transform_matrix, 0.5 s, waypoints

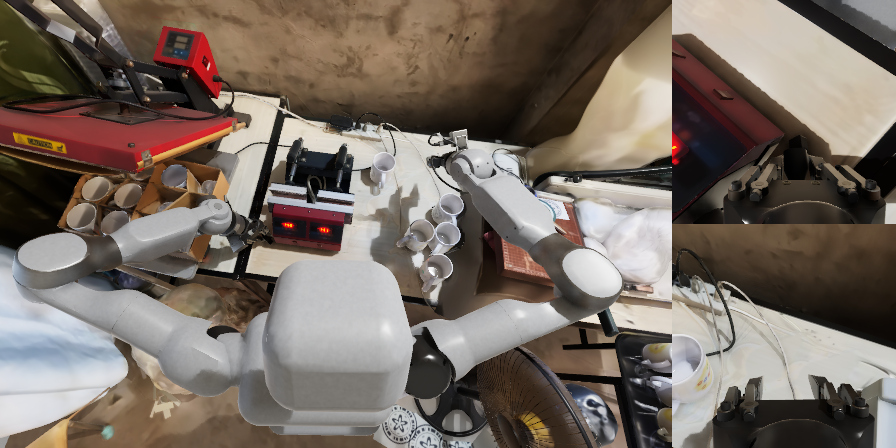R 639 -370 173, 62 2 -79, 19 -97 12, 50. L 394 207 21, 14 -31 -94, -47 82 -34, 26. Camera 11 -29 1108, 37 0 -93, 1 -100 1
right matrix: 0.763 0.190 0.618 0.639 0.226 -0.974 0.020 -0.370 0.606 0.125 -0.786 0.173; gripper: 0.050
left matrix: -0.872 -0.470 0.135 0.394 -0.488 0.815 -0.313 0.207 0.037 -0.339 -0.940 0.021; gripper: 0.026

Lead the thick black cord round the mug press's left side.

right matrix: 0.763 0.191 0.618 0.639 0.228 -0.974 0.020 -0.370 0.605 0.126 -0.786 0.173
left matrix: -0.872 -0.471 0.136 0.398 -0.489 0.815 -0.312 0.206 0.036 -0.339 -0.940 0.020; gripper: 0.000
